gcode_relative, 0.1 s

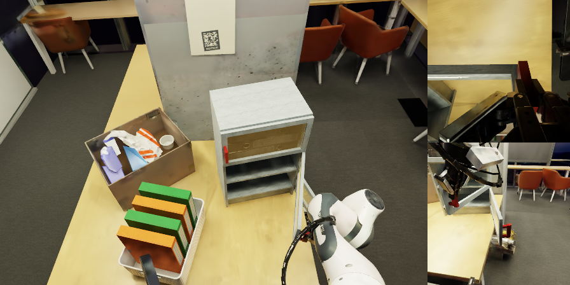R 488 -37 319, 7 38 -92, -98 17 0, 14. Camera 5 207 1389, 66 10 -74, 7 -99 -7

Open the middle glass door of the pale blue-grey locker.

G91 G1 X3.8 Y-27.6 Z0.2 A0.1 B0.1 C4.3 S0.2
